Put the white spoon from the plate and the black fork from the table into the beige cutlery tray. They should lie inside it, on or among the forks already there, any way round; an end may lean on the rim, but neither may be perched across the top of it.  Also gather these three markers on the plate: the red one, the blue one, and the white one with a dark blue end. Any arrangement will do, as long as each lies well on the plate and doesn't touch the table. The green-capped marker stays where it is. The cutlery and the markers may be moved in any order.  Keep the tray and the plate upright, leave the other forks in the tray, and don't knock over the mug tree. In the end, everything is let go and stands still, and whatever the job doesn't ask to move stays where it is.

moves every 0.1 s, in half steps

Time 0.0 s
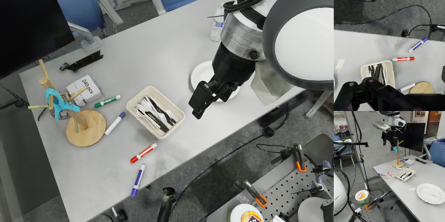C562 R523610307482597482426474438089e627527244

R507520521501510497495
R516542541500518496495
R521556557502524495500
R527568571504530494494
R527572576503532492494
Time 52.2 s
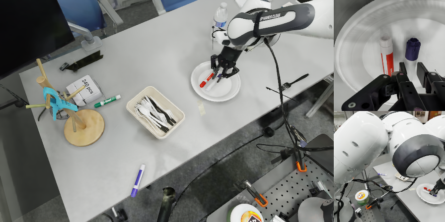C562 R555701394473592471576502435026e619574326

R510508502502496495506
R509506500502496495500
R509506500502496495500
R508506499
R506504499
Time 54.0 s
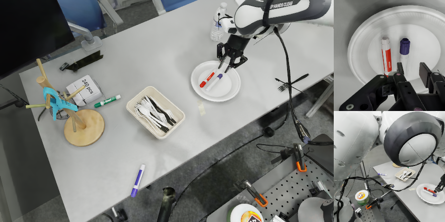C562 R562687398478595477575501434032e621565321

R612462453502516490500
R611484453504516489500
R608492457507516490500
R605492460509516491500
R576490464507510495500
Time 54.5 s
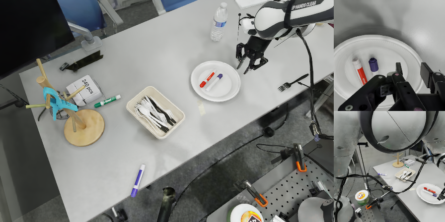C562 R581686395483597482569499428034e626556314

R577488466508510492505
R580488469508512492505
R594488470509512490500
R575488471508510492500
R579488472509510491500
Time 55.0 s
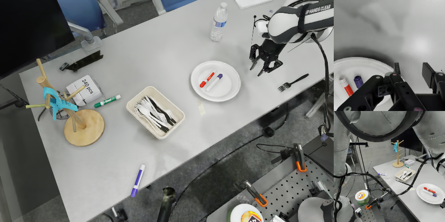C562 R595686393486598487564499423039e628551310

R584490472509510491500
R596492471510512489500
R575490471507510490500
R577490472507510490505
R579490472509510490505
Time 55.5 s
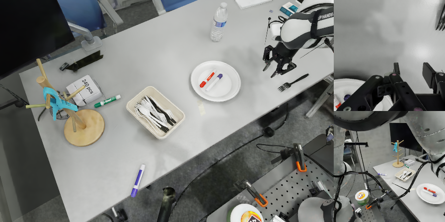C562 R609686392491599492559499419043e630548306

R593492472510512489500
R573492472509510491500
R575502471509510491500
R573512472509510491500
R575520471509512490500
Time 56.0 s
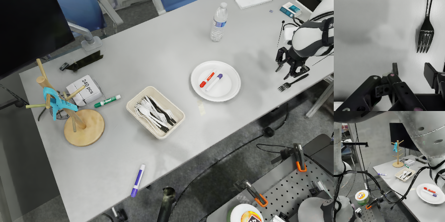C562 R623687391497600498553500415045e632546304

R564518472508510492500
R546522475505506496500
R531526480
R521528482
R518532486
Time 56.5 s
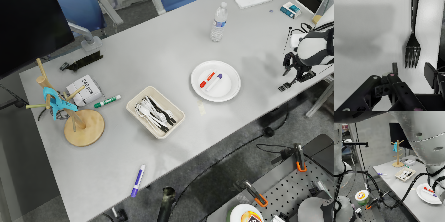C562 R631692389500600500551500414045e633546304

R514532487
R513530490
R513526490
R514524492
R514522492
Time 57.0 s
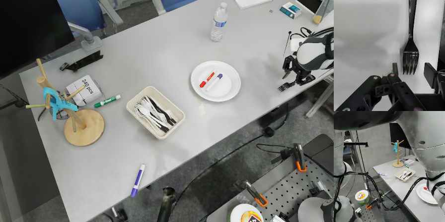C562 R632696388500600500551500414045e634548306

R512520493
R508514494
R507510495
R505506496
R505504496
R505504496
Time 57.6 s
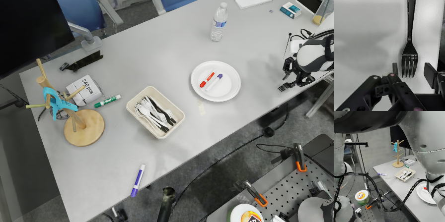C562 R634697388500600500550500414045e635549307

R505504496
R500504496
R496502495
R494500496
R496500495
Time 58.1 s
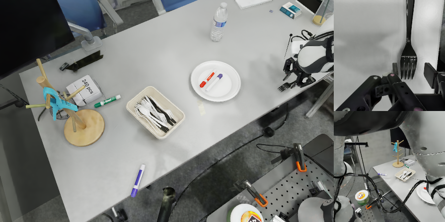C562 R634698387499600500550501413045e636549307

hold
hold
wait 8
R502506504
R506516508
R506522508
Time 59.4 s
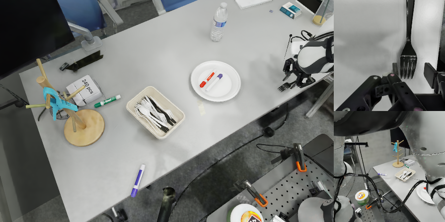C562 R634698387499600501551501414045e636550307

R506528508
R506534508
R507538510
R507534510
R505530511
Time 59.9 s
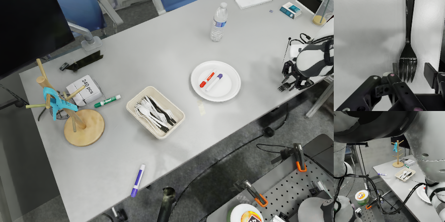C562 R634702387499600501551501414045e636551308

R506524513
R504518514
R504516514
R504514514
R504514514499500498460
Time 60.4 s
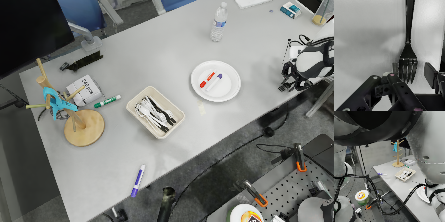C562 R634703386498600501551501414045e637552309

R504514514499500498460
R503514512499500498460
R501510508499500498468
R500508504499500498474
R498508501497502499474
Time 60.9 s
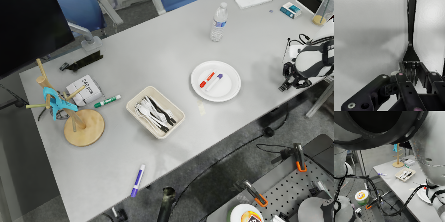C562 R635704388499600501551501414025e637553310

R497508499497502499474
R498508496
R498508495
R498508495
R498508495
R498488495
R498468495
R498432495
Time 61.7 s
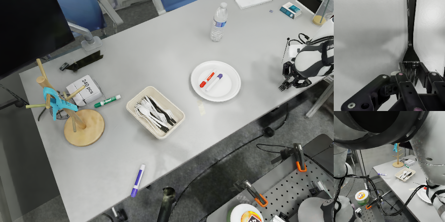C562 R635703389500600501551501414025e636553310

R499396492
R498400490
R495418485
R495446478
R494468472495504504490
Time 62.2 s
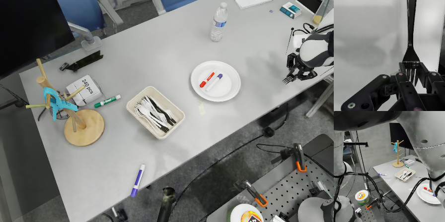C562 R635693392502600502552501414025e635548306

R493478470496504506490
R494478472496504506490
R497476477
R499478483
R500484489
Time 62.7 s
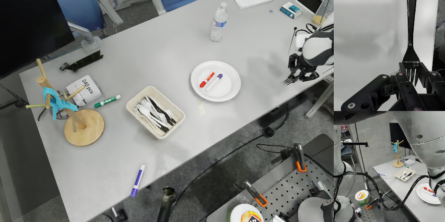C562 R635691388499600500550501413025e635546303

R498494496
hold
R499506503
R500506504
R501506506
R501506506
R501506506
R501506506
R501506506
R501504506
R501504506
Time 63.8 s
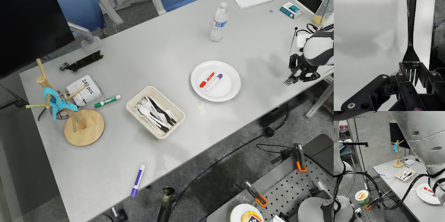C562 R635690387499600500550500414025e635545302

R501502506
R501502506
R501502506
R500500504
hold
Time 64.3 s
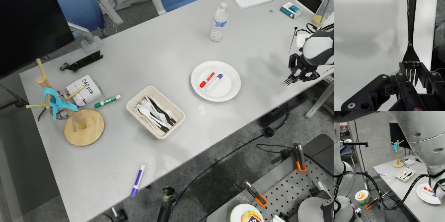C562 R635691388499600500550501414025e635546303

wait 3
R473486494500506500490
R448472490500512500490
R429462488500516500490
R411454482501520497490
R405452472498524496490
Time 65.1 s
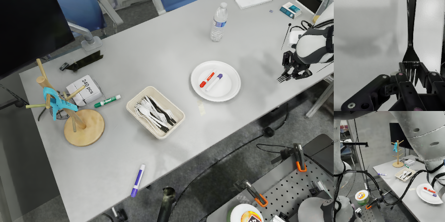C562 R625688389498600501545502411025e632545302

R404452461498526496490
R430462461497522497490
R432470460497522497490
R432476460497526497490
R419480459497528497490
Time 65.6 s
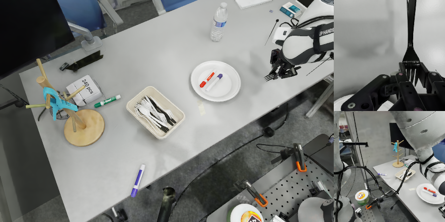C562 R610684387498600502534502406025e625542300

R433482462497522497490
R428482462497522497490
R427484462497524497490
R418484462497528497490
R436484465497522497490
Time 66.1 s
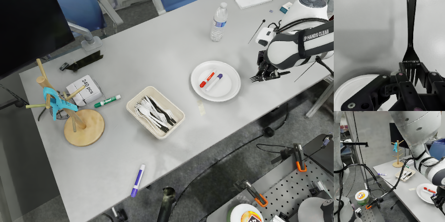C562 R595684384498600501522502403025e620542299

R432484464498524496490
R430484465498526496490
R419484466498528496490
R437484471498522496490
R434484474498522496490
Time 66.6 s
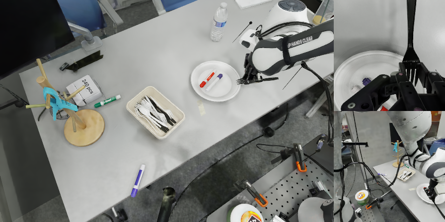C562 R581684380498600501511501401025e615542299

R430486476498524496490
R420486476498526496490
R436488480498522496490
R433492482498522496490
R431494482497524497490
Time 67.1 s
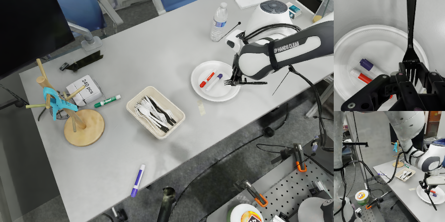C562 R566682377498600502498502400025e610542298

R420498483497526497490
R436500484496522495490
R432502484496522495490
R428502486498524495490
R419500485498528496490
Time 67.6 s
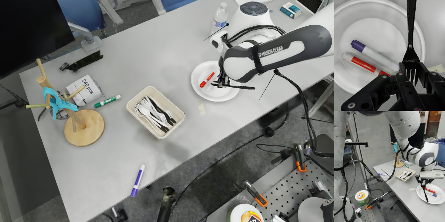C562 R551682374498600501486501401025e605544298

R436500489498522496490
R433502488498522495490
R432502489498524495490
R420502487498528495490
R437502491498522495490
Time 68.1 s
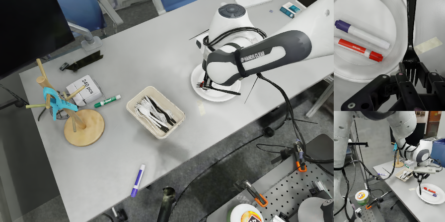C562 R537682371497600501474500403025e599546299

R432502490498522495490
R431502491499524494490
R419502490499528494490
R437502491499522494490
R432502490499522494490
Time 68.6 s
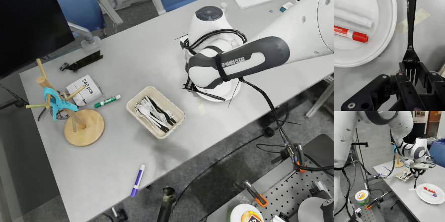C562 R522682369497600501463500407025e592550299

R431502491499524494490
R420502492499528494490
R438502493499522494490
R433504492499522494490
R430504494499524494490
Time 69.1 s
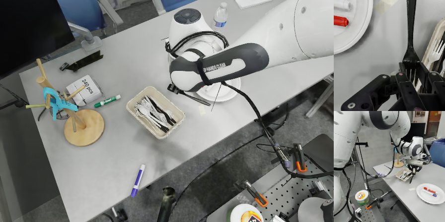C562 R508682366498600501452500412025e585554299

R418502492499528494490
R436502493499522494490
R431506493498524495490
R427508493498528495490
R418508492498532495490
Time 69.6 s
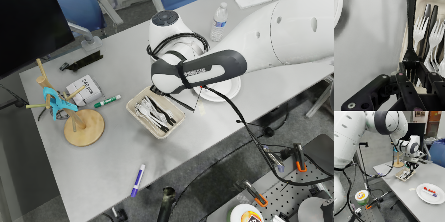C562 R495682364498600501443499418025e579559299

R435508496500526496490
R434522494500522496490
R441532495499520494490
R449534498499518494490
R466542502499514494490
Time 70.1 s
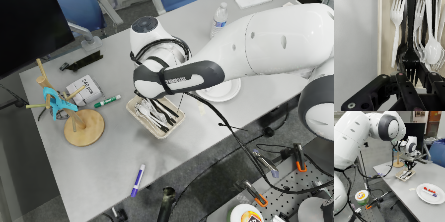C562 R482686362498600501434499425025e571568300

R482544504500512496490
R494542507500510496490
R501536506500508496490
R499530507501506497490
R498522505501506497490
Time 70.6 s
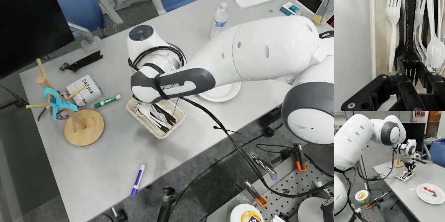C562 R480693362499600499433499426025e568573301

R498518505503506497490
R496518506504506498490
R498520505504506498490
R498520505504506498490
R499516507504506498514
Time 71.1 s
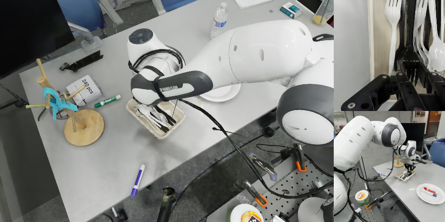C562 R480696361500600499433499426025e567575301

R497510508504506498514
R497506508504506498514
R496502506504506498508
R498502505504506498500
R500502504504506498500
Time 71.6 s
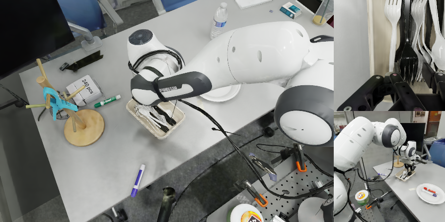C562 R480697362500600499432500427039e567576301

R500502504
hold
hold
hold
hold
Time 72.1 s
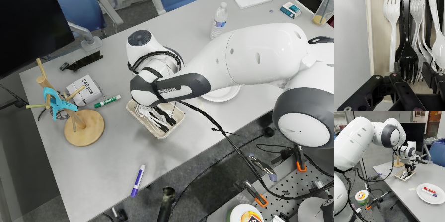C562 R480697362501600500430501428039e566576301

hold
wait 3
R501462493
R500422485
R499410459495512498500
R503408433487524495500
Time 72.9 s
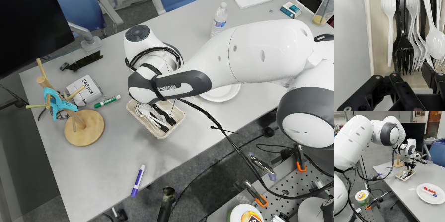C562 R478692363499600502430501429039e567574300

R511434401479532492500
R515460380473538492500
R519480393475532493500
R520488391475532493500
R521488388474534492500
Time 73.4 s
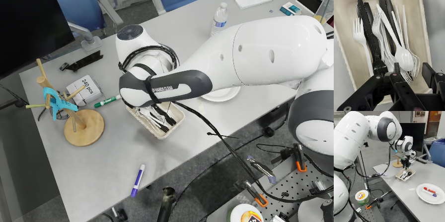C562 R475686348501600492416496446039e567569296

R521484399477530493500
R519482393477532493500
R518480387475534493500
R520478397477530493500
R520478391475532493500
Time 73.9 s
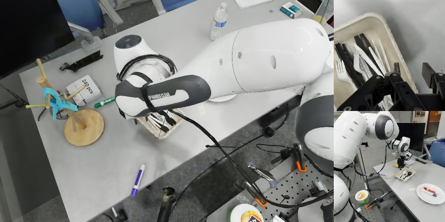C562 R474687333500598481407494465039e567566293

R520478386474534492500
R520478397477530493500
R520478393477530493500
R518478387475534493500
R517478399478530494500
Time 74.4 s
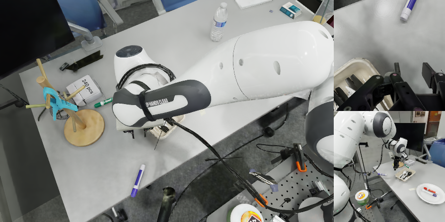C562 R473687320499596471402494482039e567564291

R516478397478532494500
R514478393479534496500
R513480405481532497500
R513482400481534497500
R512484394481538495500
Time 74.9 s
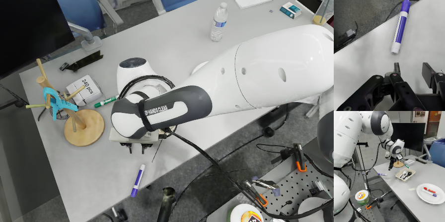C562 R472687303495592460400496505039e568561288

R512484409483532496500
R513494411483532496500
R513500416481532497500
R513502426483528496500
R515510441488518499500
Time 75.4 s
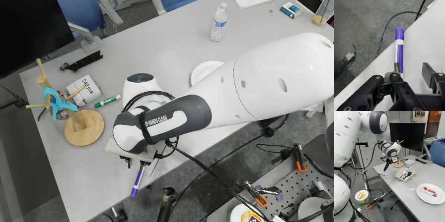C562 R472690291489588454402500522039e568559286

R512512453493510499500
R509514461496506500500
R505516463496506502500
R503516466496504502500
R503514468495504502500
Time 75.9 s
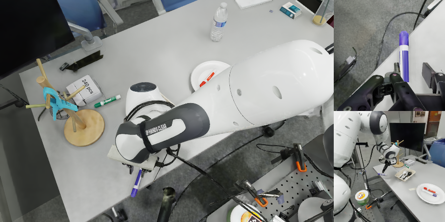C562 R473694286489588454403501525039e567560286

R502512471495504502500
R501510473495504502500
R501510473
R501506473
R502500475
